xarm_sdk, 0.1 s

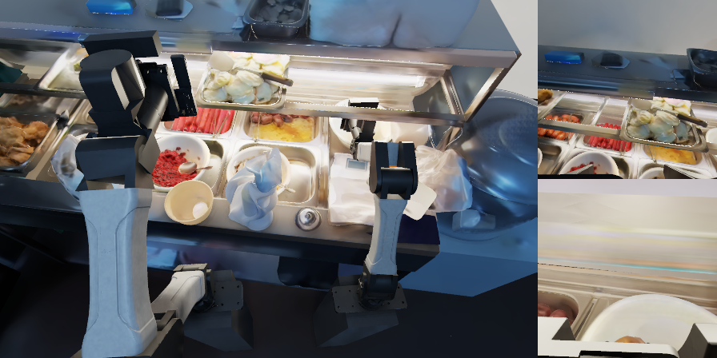R 631 -276 42, 99 -3 -16, -3 -100 0, 39. L 286 225 472, 98 0 -21, 0 -100 2, 74. Camera -164 47 842, 55 -1 -83, -4 -100 -2
right.set_servo_cartesian([631.1, -276.0, 42.2, -179.4, -81.0, -2.4])
right.set_gripper_position(445)
left.set_servo_cartesian([285.5, 224.6, 471.9, 173.4, -77.9, 6.5])
left.set_gripper_position(850)

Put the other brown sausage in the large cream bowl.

right.set_servo_cartesian([635.3, -282.3, 18.7, -180.3, -72.0, -2.5])
right.set_gripper_position(324)
left.set_servo_cartesian([285.4, 224.5, 472.0, 173.4, -78.0, 6.5])
